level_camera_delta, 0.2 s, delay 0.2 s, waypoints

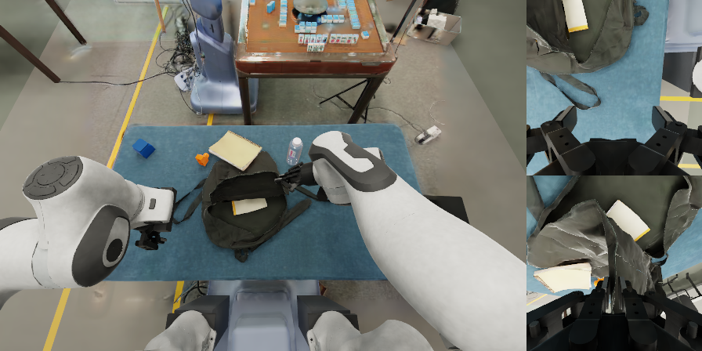R 53 689 277, -73 68 13, -44 -30 -85, 10. L -276 574 105, 0 100 0, 2 0 -100, 85. Camera 890, -1 92 39, 100 1 0

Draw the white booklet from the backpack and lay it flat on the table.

R500498498500500500490 L523512505500500500460
